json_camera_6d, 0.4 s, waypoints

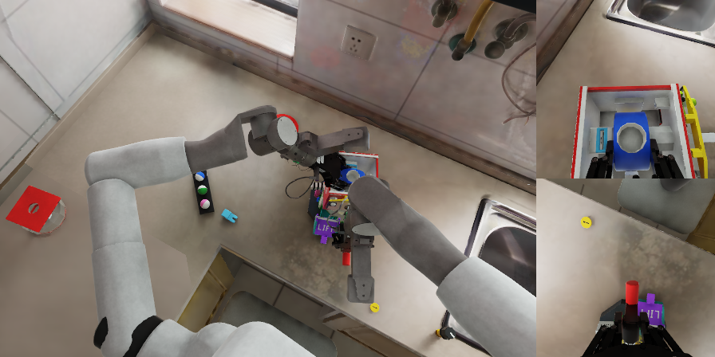R 188 160 837, 8 43 90, -99 -6 12, 20. L 191 -3 889, 70 34 62, -10 91 -39, 40. Camera 1024, 0 -41 -91
{"right": {"position": [0.188, 0.160, 0.837], "rotation": [-0.106, 0.898, -0.426, -0.991, -0.062, 0.116], "gripper": 0.020}, "left": {"position": [0.191, -0.003, 0.889], "rotation": [0.705, -0.216, -0.676, -0.098, 0.914, -0.394], "gripper": 0.040}}

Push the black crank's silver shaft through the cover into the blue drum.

{"right": {"position": [0.190, 0.152, 0.842], "rotation": [-0.107, 0.899, -0.426, -0.991, -0.061, 0.120], "gripper": 0.000}, "left": {"position": [0.191, -0.003, 0.890], "rotation": [0.706, -0.216, -0.675, -0.098, 0.914, -0.395], "gripper": 0.000}}
